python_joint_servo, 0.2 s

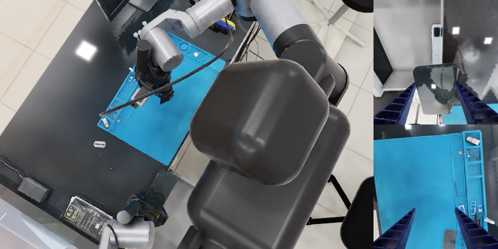R joints -62 -53 65 -104 -75 65 -114, 356 -87 93, 4 35 -93, 100 -7 1, 73. L joints -15 78 -51 -132 53 57 -59, 174 226 34, 1 -17 -99, 100 -1 1, 73. Camera 117 88 1089, 9 -15 -99, -87 -50 0
right.servo_j([-1.081, -0.929, 1.130, -1.819, -1.302, 1.126, -1.983])
right.gripper.move(0.073)
left.servo_j([-0.267, 1.357, -0.898, -2.309, 0.929, 0.994, -1.035])
left.gripper.move(0.073)

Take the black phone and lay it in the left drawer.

right.servo_j([-1.118, -0.918, 1.137, -1.723, -1.343, 1.174, -2.069])
right.gripper.move(0.069)
left.servo_j([-0.137, 1.395, -0.901, -2.371, 0.815, 0.938, -1.076])
left.gripper.move(0.032)
